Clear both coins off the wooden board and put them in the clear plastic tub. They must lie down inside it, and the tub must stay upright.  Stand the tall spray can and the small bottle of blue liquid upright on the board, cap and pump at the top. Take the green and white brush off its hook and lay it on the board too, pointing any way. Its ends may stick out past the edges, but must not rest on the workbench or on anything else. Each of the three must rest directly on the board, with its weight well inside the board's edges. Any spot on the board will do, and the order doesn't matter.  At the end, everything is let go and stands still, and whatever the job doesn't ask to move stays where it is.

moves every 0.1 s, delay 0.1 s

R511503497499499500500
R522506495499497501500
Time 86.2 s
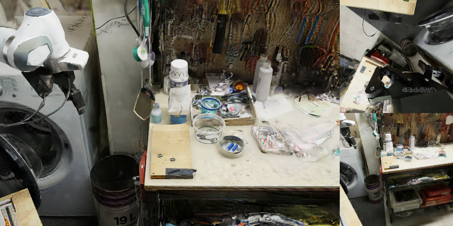C537 R425681499512599511442498581088e348597395

R544512489498494502492
R564517485497492502492
R580521483496490502488
R588523484495489503494
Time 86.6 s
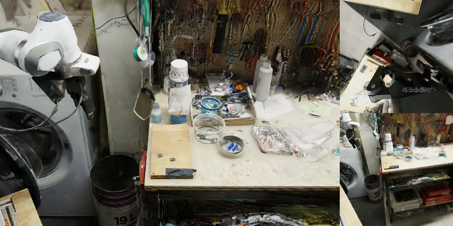C537 R435685495510599510438498579079e353595398

R591524486495488503489
R592524487495487503494
R593524487495487503488
R593524487495487503493
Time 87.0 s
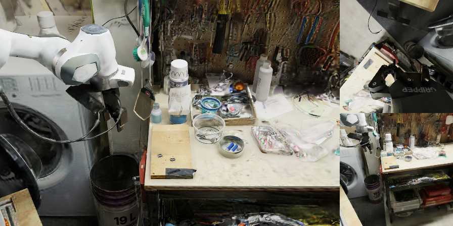C537 R459692488505600507430498572068e369592408

R594524487495487502488
R594525486494487502494
R587533488495489502492
R579541489495490502500
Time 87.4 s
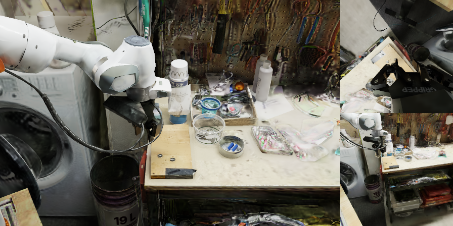C537 R484700483502600504423499563054e387593418

R560542493496493502500
R546539496497495500500
R530524500499496499500
R519510501499497498500
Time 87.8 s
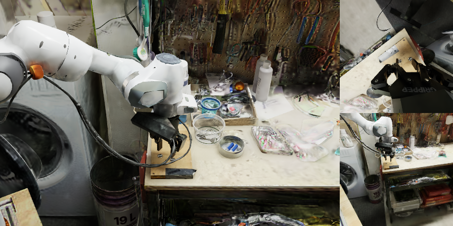C537 R499713480498600500419498559051e403599426

R513499501500498498500
R511493500500498498500
R509493499
R508495498
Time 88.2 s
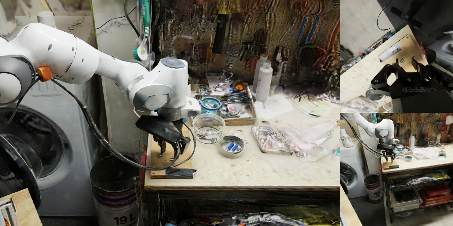C537 R501715480498600500419498559051e406600427

R506497497
R504498497
R502500499
hold
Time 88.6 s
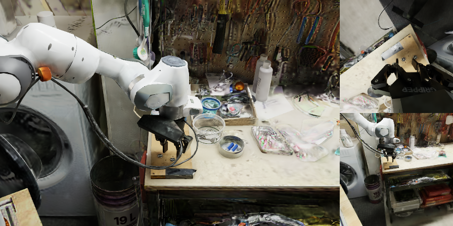C537 R503714480500600500418500557051e406600427

hold
hold
R499504502500500500485
R499506503500500500485
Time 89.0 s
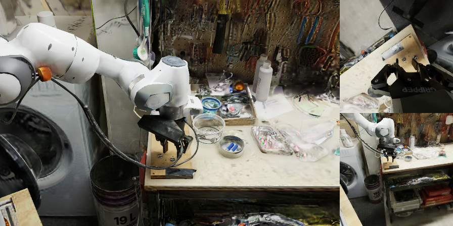C537 R503714480500600500418500557050e406600427

R500507503500500500488
R500508503
R501509504
R502508504
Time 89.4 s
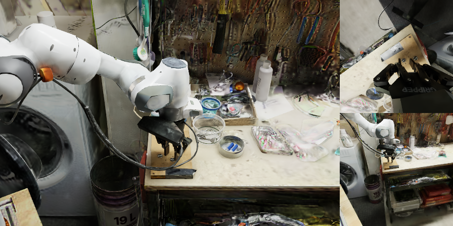C537 R502716480499600500418499557036e407601428

R502509503
R501510503
R501508502
R501506502
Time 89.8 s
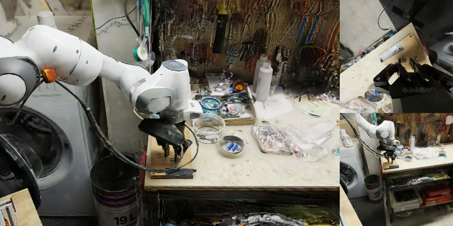C537 R503718480499600499418499557036e408601428

R500504502
R500502502
R500501502
R500503502
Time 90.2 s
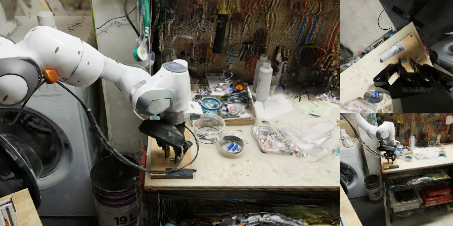C537 R503719480499600499418499557036e409602429

R499505501
R499507500
R498508500
R498508499
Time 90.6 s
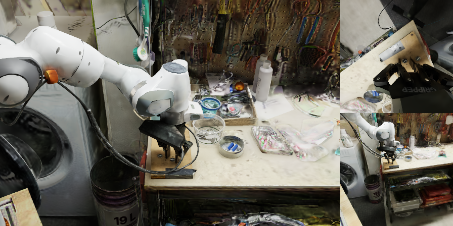C537 R503720481499600500418499557036e409602429

R498508499
R500500500
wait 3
R500500500500500500464
R500500500500500500464
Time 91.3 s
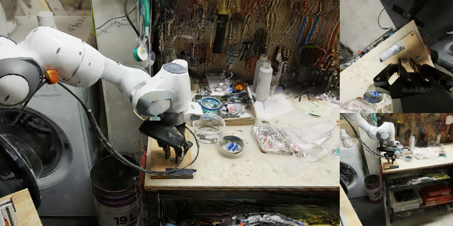C537 R503720481499600500418499557034e409602429

R499500500500500500467
R499500499500500500477
R499500499500500500483
R499500499500500500483
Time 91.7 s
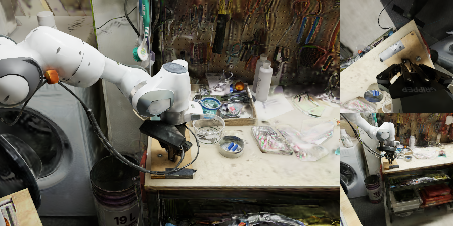C537 R504720481499600500418500557017e409602429

R499500499500500500483
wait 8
R501490501
R502480503
R510465511
R517451519
R530451533499502501490
R540458544499503502490
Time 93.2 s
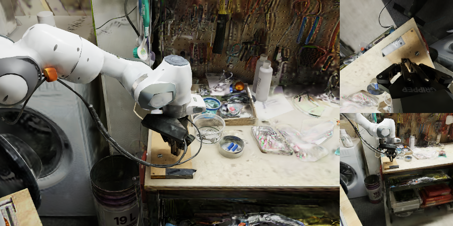C537 R507712484501600501418500557017e410602429

R550472555498503502490
R558487563498503503490
R560497565498504503490
R560501564498504503490
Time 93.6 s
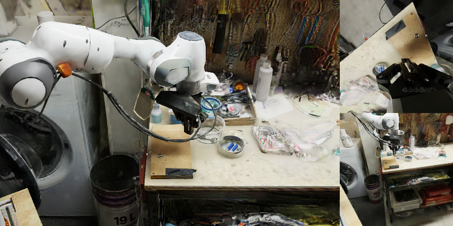C537 R519701497502600502419500558017e417609435

R552501555497503503490
R545498547498502502490
R535490536
R526482527
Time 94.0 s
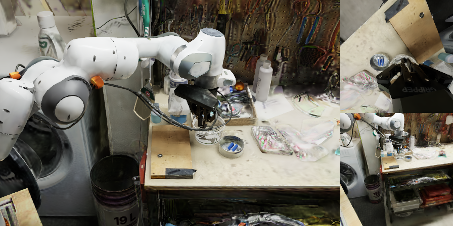C537 R531705509497600500420498560017e431626444

R512482517
R502489511
R498495509
R496498508
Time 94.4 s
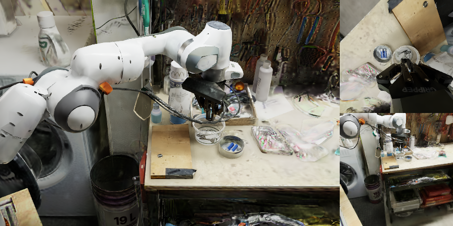C537 R536701513500600501421499561017e435634447

R498498508
R501494506
R502492503
R502491500
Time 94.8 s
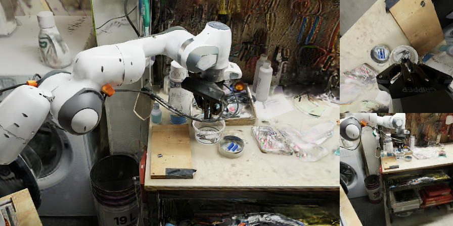C537 R535703515498600500421499561017e436637449

R502494499
R501497498
hold
R499502499
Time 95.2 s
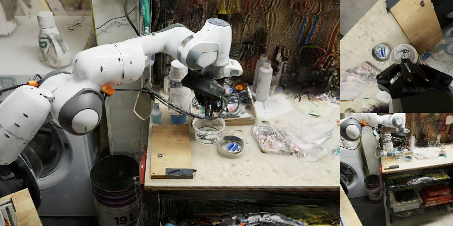C537 R536700515499600500421499561017e436638449

R499502499
R498502500
R498501500
hold
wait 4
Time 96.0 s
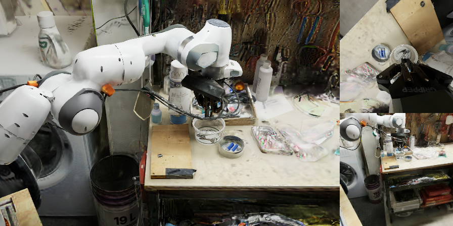C537 R536701515499600500421499561017e436638449

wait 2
R505508502
R510518504500501499490
R513529505
R515537507
R515540508
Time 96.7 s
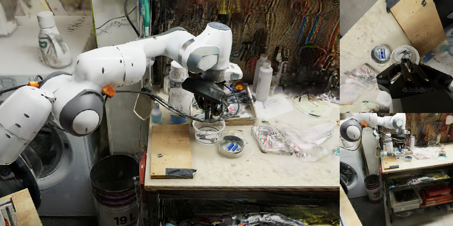C537 R536705514498600499421499561017e437639449

R514539507502501497490e507518504
R511527507502501497490e505513502
R508515505
R505506504
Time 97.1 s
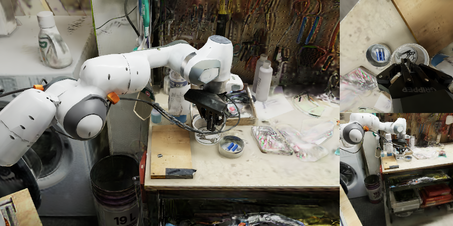C537 R538715515499600499421500561017e438643450

R505501504
R505501503501500499514
R504501503501501499506
R504501503501500499506
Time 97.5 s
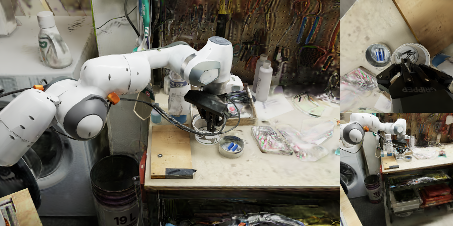C537 R539716515499600499421500561020e438643450

R504502503
R503502502
R503502501
R503502500
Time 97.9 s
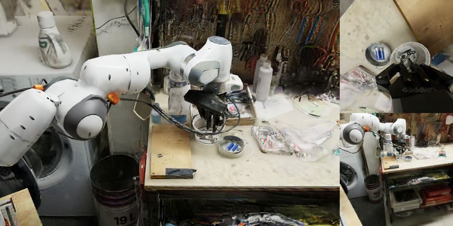C537 R539716516500600500421500561022e438643450

R503501500
hold
hold
hold
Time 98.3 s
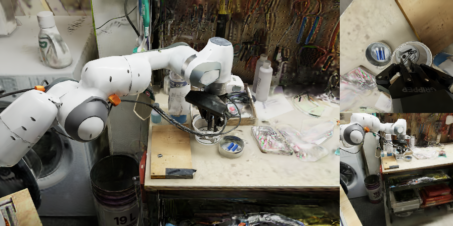C537 R540716516500600500421500562022e439644450

hold
hold
hold
R498500499
R498500499
R498500499
R498500499
R498500499
R498500499
R498500499
R498500499
R498500499
R498500499
R498500499
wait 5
R499498499
R499498499
R499498499
hold
hold
hold
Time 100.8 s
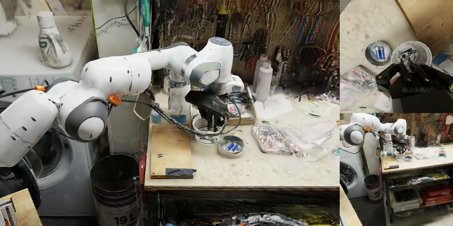C537 R540716516500600500421500561022e439644450

hold
hold
hold
hold
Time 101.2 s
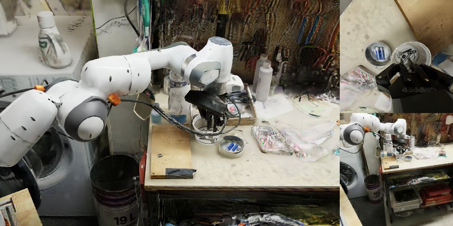C537 R539716516500600500421500561022e439643450

R500490499
R499479499
R496463497
R494451496
R484456489500500500505
R475466483500500500505
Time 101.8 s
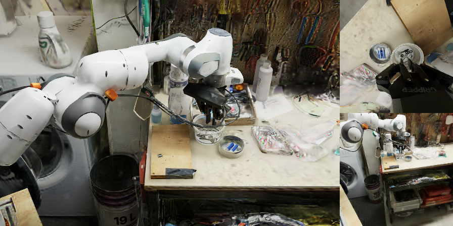C537 R537706515500600500421500561023e437639449

R460485473500499500511
R464496475500499500507
R453505467501499499505
R443509460501498499507
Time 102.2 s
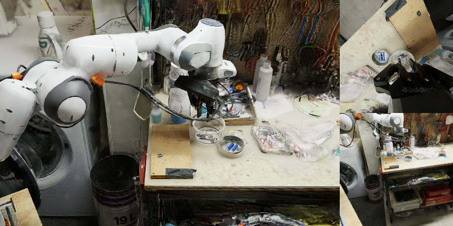C537 R529699510499600499420500560035e429624444

R433510453502498499507
R424513448502498499512
R418520445501498500507
R422537449501499501510
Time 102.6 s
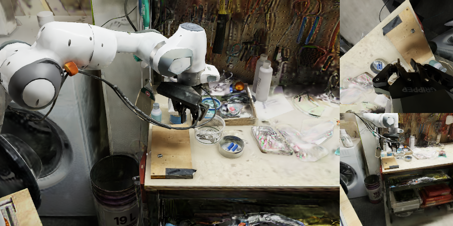C537 R514699499501600499419501558045e416608436

R431549456502499501505
R454546471503500499500
R473538484504500498500
R490521495505501497500
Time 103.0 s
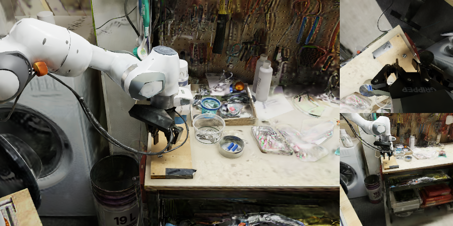C537 R494712486497600496418500557052e403599428

R501508503505501497500
R507498507505501497500
R510494509505501497500
R511494509505501497500
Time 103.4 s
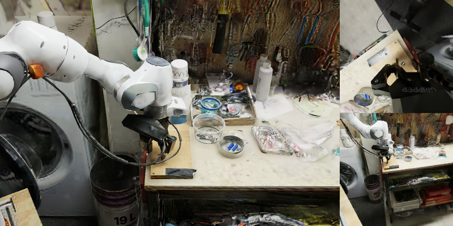C537 R490717483498600496418500557052e402598427

R511495509504501497500
R508497508504501498500
R505498507
R502499505
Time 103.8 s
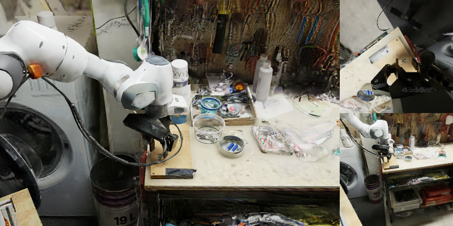C537 R492716484500600499418501557052e401598427

R501500503
hold
hold
hold
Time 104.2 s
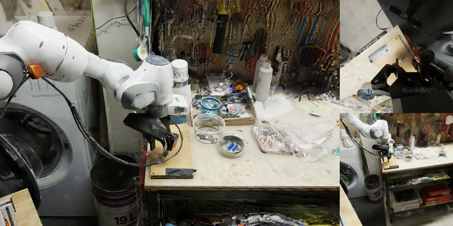C537 R492716485501600500418500557052e401598427

hold
R501503500500500500484
R501506499500500500484
R500509499500500500488
R500512500
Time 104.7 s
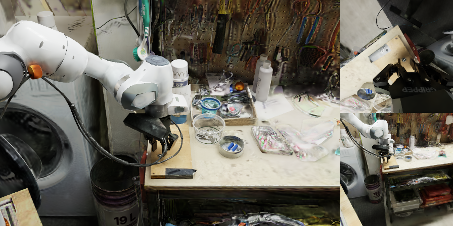C537 R492716485501600500418500557037e401598427

R500512500
R500510500
R500508500
R500506500
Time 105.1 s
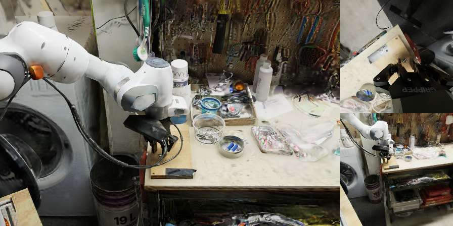C537 R492718485501600500418500557036e402598427

R500506500
R500506500
R500506500
R500506500
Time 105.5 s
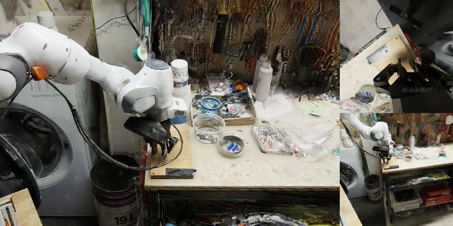C537 R492719485501600500418500557036e403599427

R500505500
R500505500
R500507500
R500508500
R500510500
R500500500
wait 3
R500500500500500500463
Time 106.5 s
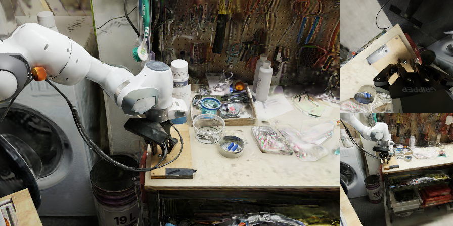C537 R492720485501600500418500557036e403599427

R500500500500500500463
R500500500500500500467
R500501499500500500477
R500501499500500500484
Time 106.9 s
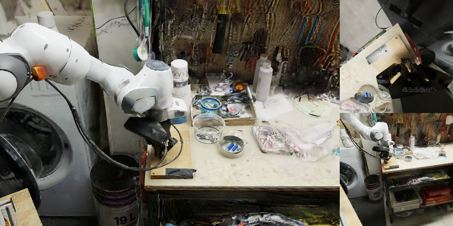C537 R492720485501600501418500557017e403599427

R500501499500500500483
R500501499500500500483
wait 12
R503491500
R505481502
R515463509
R524447517
R538442528499501501490
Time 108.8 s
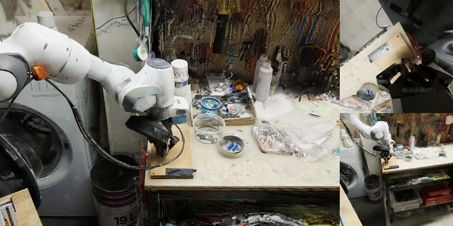C537 R495717486502600502418501558017e403599428

R549445536498502502490
R560460544498503503490
R568476549497504503490
R572488552497504503490
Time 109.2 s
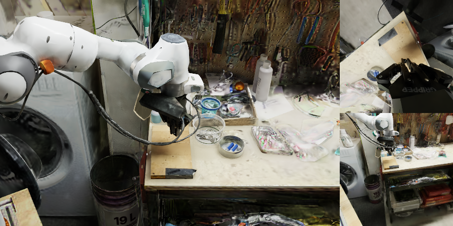C537 R508701495503600503418501558017e409603431

R572493553497504503490
R562501547497504502490
R554505542497504501490
R539512532497504500490
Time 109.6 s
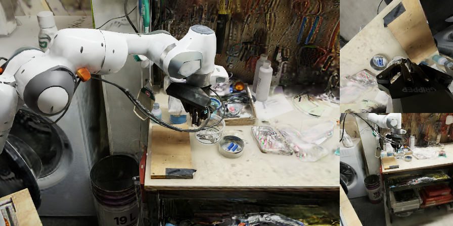C537 R526701507500600503419498559017e425617440

R525519523496503500490
R514525514496503500490
R507527509496503500490
R503525506496503500490
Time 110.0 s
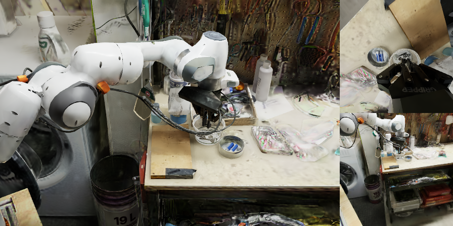C537 R534710513499600503420497560017e434630445

R503523506497502498490
R504512506497502498490
R503502505497502497490
R502494505497502497490
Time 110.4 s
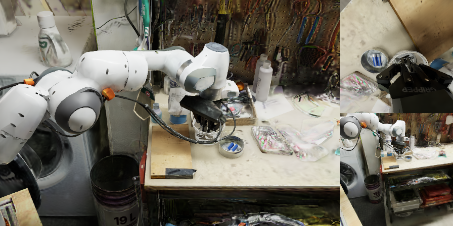C537 R534719513498600503420497560017e436634447

R502490505497502497490
R501490504497502497514
R501490504497502498506
R501492502497502498506
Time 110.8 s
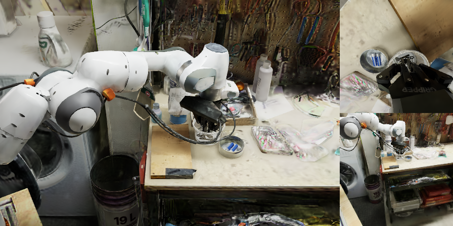C537 R535719514499600503421497561020e436635447

R500494500497501499500
R499498498
R498500496
R498501497
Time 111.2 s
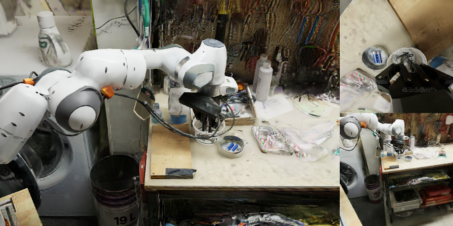C537 R535717515501600500421500562022e435635448

R499501498
hold
hold
hold
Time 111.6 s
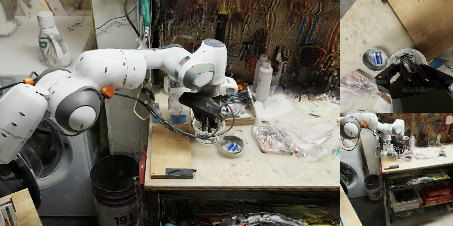C537 R535717514500600499421500562022e435635448

hold
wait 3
R500488500
R500476500
R499455500502499499500
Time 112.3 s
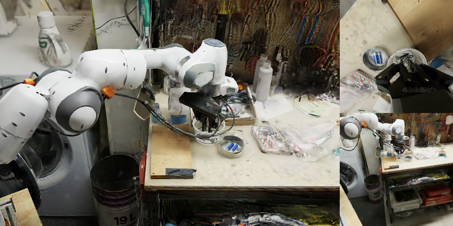C537 R535716514500600499421500562022e435635448

R497439500503498499500
R491439497509494497512
R485445496515490495512
R476455493523485493524
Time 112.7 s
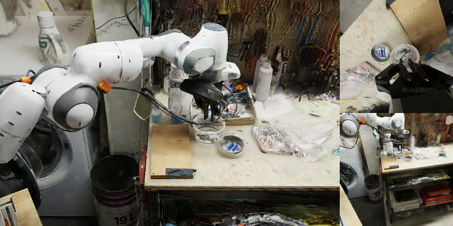C537 R536701515504600503420501560030e433631446

R469463490528482491515
R461467486530480489528
R455468482531479487520
R451469481531481486526
